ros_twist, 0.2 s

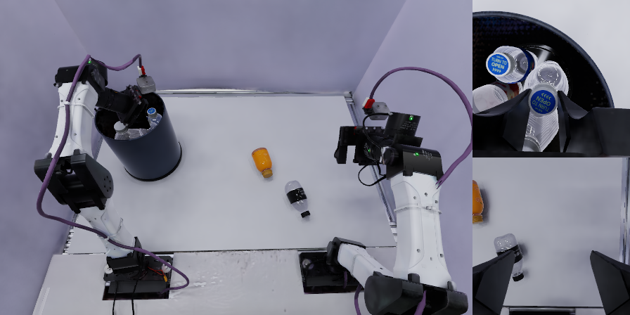R 265 -343 257, 70 1 -71, 1 -100 -1, 87. L 407 283 243, 30 -59 -75, -87 -49 4, 28. Camera -110 9 856, 52 -2 -85, -2 -100 1

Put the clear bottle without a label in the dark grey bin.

right_twist: {linear: {x: 0.000, y: 0.000, z: 0.000}, angular: {x: 0.00, y: 0.00, z: 0.00}}
right_gripper: {position: 0.087}
left_twist: {linear: {x: 0.000, y: -0.002, z: -0.011}, angular: {x: -0.01, y: -0.01, z: -0.04}}
left_gripper: {position: 0.000}
